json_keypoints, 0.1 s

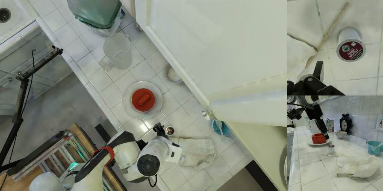R 512 -97 109, 33 -6 -94, 18 98 0, 87. Camera 485 52 1015, 7 8 -99, 77 -63 0
{"arm": {"points": [472.4, -89.9, 222.1, 502.8, -149.5, 109.1, 521.6, -44.2, 109.2]}}

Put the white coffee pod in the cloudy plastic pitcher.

{"arm": {"points": [474.7, -92.5, 222.8, 505.5, -151.9, 109.8, 524.1, -46.7, 110.0]}}
